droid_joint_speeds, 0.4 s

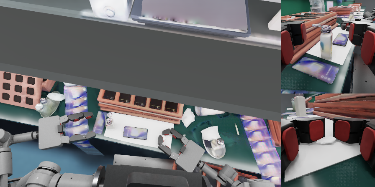R joints 96 -44 -145 -87 7 -36 25, 313 -72 22, 55 83 -3, 83 -55 -1, 2. L joints -60 -46 56 -87 -132 97 98, 306 353 146, 32 -94 -13, -95 -31 -6, 106. Camera 79 54 1171, 41 2 -91, 9 -100 2

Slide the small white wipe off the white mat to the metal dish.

[-0.04, 0.19, 0.08, -0.38, 0.06, 0.23, 0.04, 1.00, 0.00, 0.00, 0.00, 0.00, 0.00, 0.00, 0.00, 0.00]
